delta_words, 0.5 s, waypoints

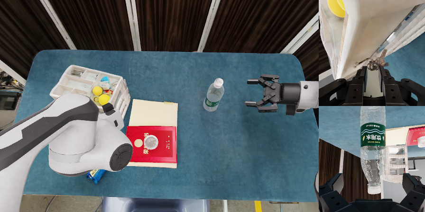R 329 666 304, -89 40 23, -26 -3 -97, 85. L -291 651 221, -62 57 53, 17 76 -62, 17. Camera 859, 0 94 35, 100 0 0

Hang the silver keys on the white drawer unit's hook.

R right 0 L right 1 down 3 away 2 tipaway 0 close 14
